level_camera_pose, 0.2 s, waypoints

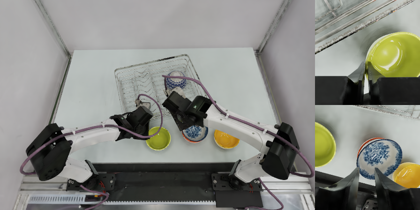R 91 789 386, -5 87 49, 89 -18 41, 27. L -76 891 375, 27 86 43, 96 -20 -19, 4. Camera 945, -3 86 51, 100 3 0
R523697347495587549589482541027 L481723344527586543596480481004

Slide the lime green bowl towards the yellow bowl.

R524696344498586552590480538026 L481723344527586543596480481000
